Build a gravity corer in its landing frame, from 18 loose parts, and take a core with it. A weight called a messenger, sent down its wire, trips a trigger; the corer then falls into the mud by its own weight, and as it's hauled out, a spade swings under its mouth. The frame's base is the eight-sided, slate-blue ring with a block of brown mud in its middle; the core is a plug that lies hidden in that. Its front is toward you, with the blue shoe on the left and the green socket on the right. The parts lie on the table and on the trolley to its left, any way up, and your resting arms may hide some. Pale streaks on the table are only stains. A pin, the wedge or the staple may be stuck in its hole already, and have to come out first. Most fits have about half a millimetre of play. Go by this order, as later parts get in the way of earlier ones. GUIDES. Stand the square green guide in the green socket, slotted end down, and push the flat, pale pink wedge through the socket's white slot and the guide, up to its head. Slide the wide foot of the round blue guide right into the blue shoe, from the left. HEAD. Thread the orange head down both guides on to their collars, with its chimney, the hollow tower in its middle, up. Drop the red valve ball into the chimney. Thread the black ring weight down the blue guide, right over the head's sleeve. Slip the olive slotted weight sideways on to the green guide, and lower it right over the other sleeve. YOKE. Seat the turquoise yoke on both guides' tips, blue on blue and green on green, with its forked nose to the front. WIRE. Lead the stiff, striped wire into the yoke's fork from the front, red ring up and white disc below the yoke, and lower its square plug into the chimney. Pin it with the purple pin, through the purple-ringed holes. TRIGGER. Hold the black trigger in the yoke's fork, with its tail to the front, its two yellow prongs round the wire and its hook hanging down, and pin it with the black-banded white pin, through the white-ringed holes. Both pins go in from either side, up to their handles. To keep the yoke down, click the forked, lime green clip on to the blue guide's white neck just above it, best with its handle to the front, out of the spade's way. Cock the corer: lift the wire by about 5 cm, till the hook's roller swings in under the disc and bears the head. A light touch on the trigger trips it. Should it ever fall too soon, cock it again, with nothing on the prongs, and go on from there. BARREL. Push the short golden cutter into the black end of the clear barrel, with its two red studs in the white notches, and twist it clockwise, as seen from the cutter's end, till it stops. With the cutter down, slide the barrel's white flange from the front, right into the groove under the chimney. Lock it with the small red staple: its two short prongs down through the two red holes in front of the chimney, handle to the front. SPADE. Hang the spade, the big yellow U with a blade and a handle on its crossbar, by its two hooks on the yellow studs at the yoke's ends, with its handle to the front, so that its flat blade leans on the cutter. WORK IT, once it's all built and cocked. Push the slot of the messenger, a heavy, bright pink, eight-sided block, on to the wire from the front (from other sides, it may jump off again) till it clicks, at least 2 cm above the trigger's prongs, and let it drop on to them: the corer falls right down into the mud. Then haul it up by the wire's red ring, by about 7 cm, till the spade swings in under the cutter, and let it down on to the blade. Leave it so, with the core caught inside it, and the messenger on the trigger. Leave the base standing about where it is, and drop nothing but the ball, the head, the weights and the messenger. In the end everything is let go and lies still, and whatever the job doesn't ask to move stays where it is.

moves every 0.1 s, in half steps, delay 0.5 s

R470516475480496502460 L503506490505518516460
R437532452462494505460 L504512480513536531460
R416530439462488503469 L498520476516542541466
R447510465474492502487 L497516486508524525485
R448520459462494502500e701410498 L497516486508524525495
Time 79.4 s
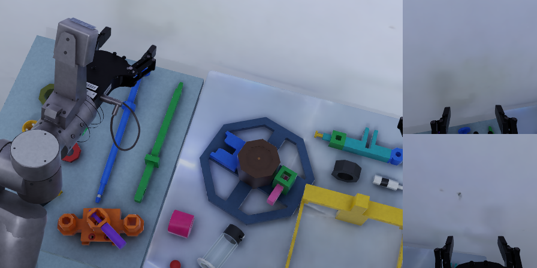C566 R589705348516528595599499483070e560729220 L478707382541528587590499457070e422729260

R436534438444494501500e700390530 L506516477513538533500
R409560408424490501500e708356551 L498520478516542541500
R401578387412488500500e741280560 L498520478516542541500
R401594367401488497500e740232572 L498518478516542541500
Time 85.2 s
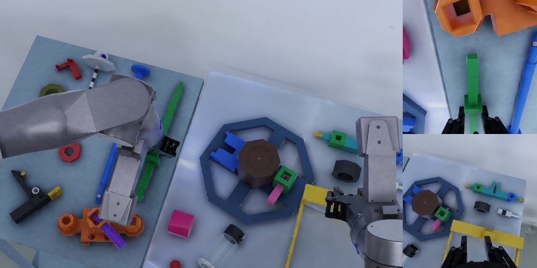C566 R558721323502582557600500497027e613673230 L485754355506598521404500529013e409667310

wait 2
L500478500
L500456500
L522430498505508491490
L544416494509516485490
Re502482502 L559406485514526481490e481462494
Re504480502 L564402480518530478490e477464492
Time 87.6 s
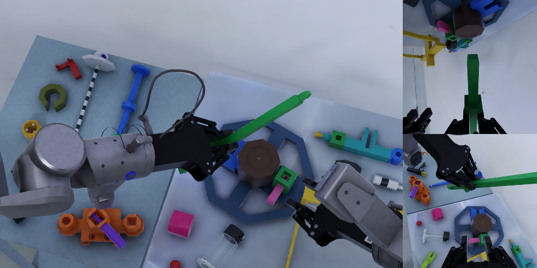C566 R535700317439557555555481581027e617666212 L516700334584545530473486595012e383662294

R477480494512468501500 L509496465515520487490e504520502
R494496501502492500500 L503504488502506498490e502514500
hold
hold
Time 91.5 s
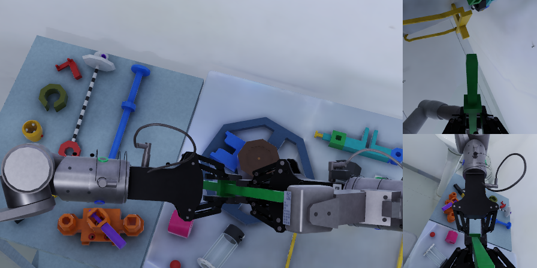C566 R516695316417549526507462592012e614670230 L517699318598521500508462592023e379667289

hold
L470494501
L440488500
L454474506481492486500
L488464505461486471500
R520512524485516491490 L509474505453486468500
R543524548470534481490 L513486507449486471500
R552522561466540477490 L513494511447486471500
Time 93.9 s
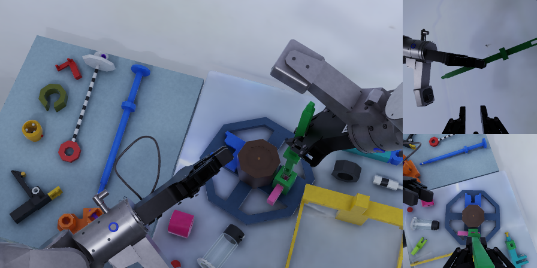C566 R537706339458586527555500584012e604659251 L514702333578477559501593536023e387693287

L518538498449486465500
L518536498451486464500
L518536500451484464500
L520538498451484464500
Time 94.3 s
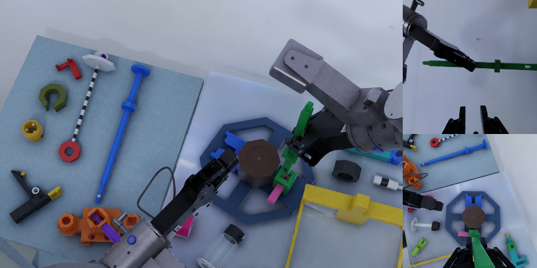C566 R537706339458586527555500584012e604658251 L516708334568483572519598506023e394704283

Re502482496 L520538496451484464500
Re502480496 L519540492449486467500
R504498502 L519542492449486467500
L519542490449486467500
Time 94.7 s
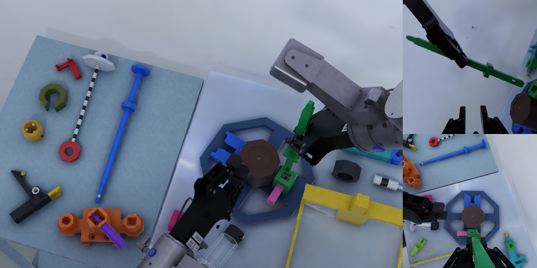C566 R537706339458586527555500584012e604657251 L520716334557496582543587475023e403717274

L519546488447486467500
L516550482447488467500
L516552480447488467500
L514558475447490469500
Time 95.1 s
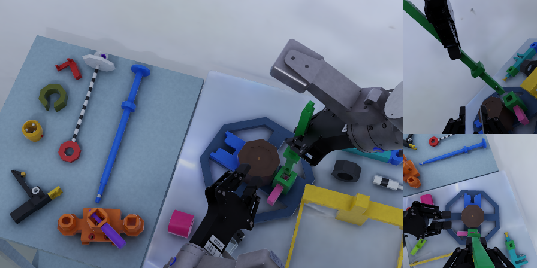C566 R537707339458587527555500584012e604655251 L524725333549514586565560453023e414726263

Re502484496 L513558471447492469500
Re502484496 L505536484468496481500
L498510498491496495500
hold
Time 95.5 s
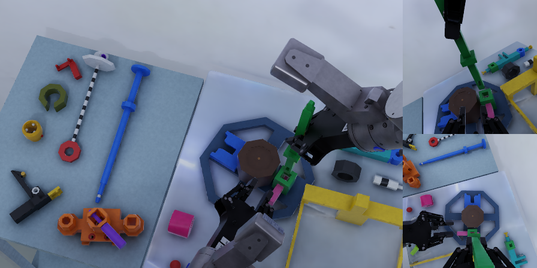C566 R537706339458586527555500584012e604655251 L529736329549537579580518442023e424731249

hold
hold
hold
hold
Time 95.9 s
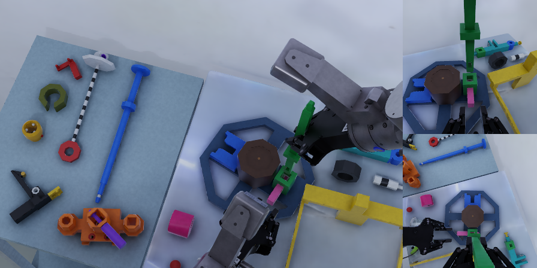C566 R538706339458586528555500584012e604653251 L530742326551546573582499443023e428732242

hold
hold
hold
L514518519
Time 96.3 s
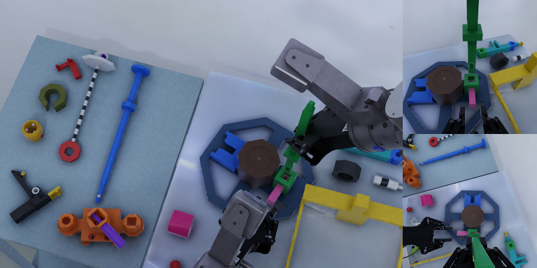C566 R537706339458586527555500584012e604653251 L530742326551546573583499444023e429732242

L528534538
L524532540
L517522533
L508510517e502498526
L503502508e498498518
L498496504
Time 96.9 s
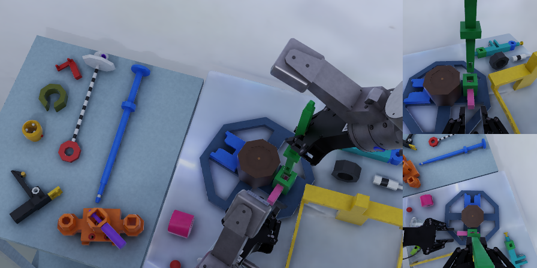C566 R537706339458586527555500584012e604653251 L533746330551546573582499443023e430732244

hold
hold
L500498502500500500477
L500498502500500500477
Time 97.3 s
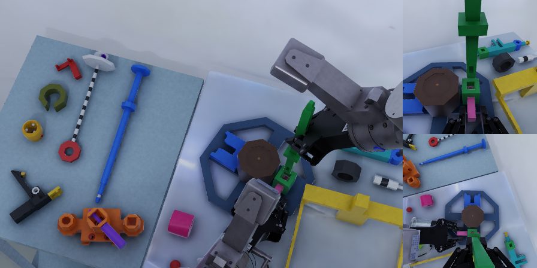C566 R537706339458586527555500584012e604653251 L535748333551546573583499444023e432732247

L500500500500500500487
L502500500500500500489
L502500500500500500489
L500500500500500500489
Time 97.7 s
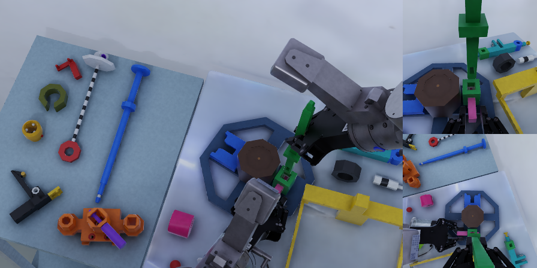C566 R537706339458586527555500584012e604653251 L535748333550546573583499444012e432732248

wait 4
L497500494
L493500489
L491500485
L491500485
L493500487e483498508
L493500487e481498510
L493500487
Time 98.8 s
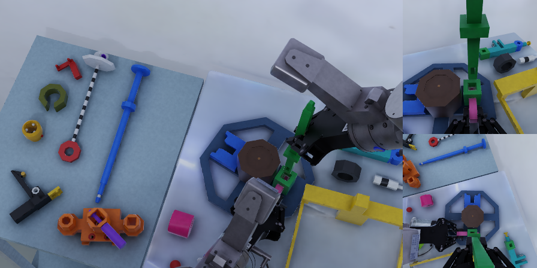C566 R537706339458586527555500584012e604653251 L534748332550546573583499444012e431732248

L491500487
L491500485
L493500489
L493502489
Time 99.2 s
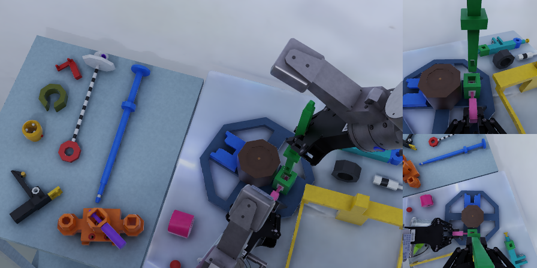C566 R537706339458586527555500584012e604653251 L532748329550546573583499444012e429732247

L493502487
L491504485
L491504485e482498502
L491504485e482498502
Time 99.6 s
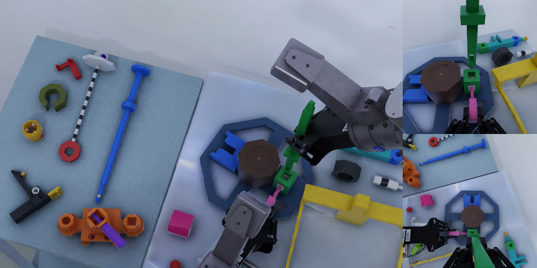C566 R537706339458586527555500584012e604653251 L531748328550546573583499444012e427732246

L491500487
L489500489
L491502491
L493502495
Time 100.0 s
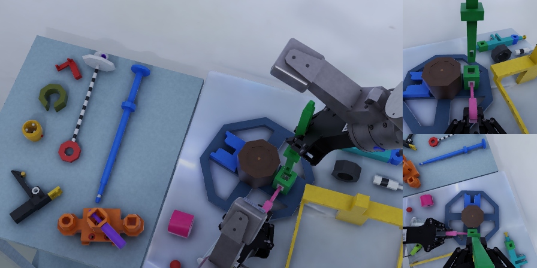C566 R537706339458586527555500584012e604653251 L530749325550546573583499444012e424732245

L496500498
hold
hold
L496502500
